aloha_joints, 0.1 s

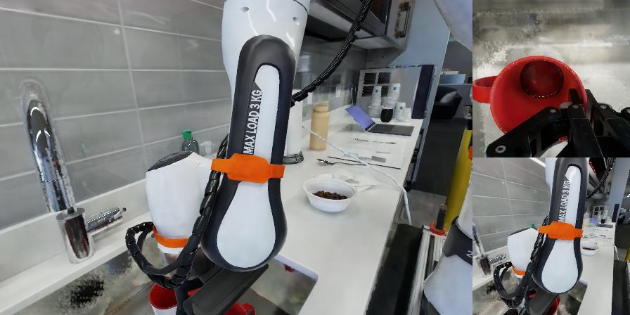R joints 18 34 15 -138 -16 163 47, 338 279 -73, -14 0 -99, 0 100 0, 8. Camera 100 446 372, 64 -70 -32, -74 -67 -4
[0.317, 0.587, 0.270, -2.414, -0.285, 2.851, 0.818, 0.09]

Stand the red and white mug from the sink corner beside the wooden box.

[0.241, 0.461, 0.361, -2.456, -0.247, 2.747, 0.752, 0.00]
